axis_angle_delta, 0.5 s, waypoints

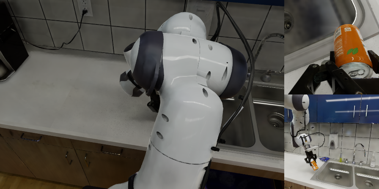R 560 14 295, -5 -43 -90, -93 36 -12, 57. Camera -115 8 1115, 67 11 -74, 16 -99 0

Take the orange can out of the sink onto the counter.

position: -0.8 8.2 -3.0; rotation: -0.89 0.30 0.35 34.5; gripper: 1.8
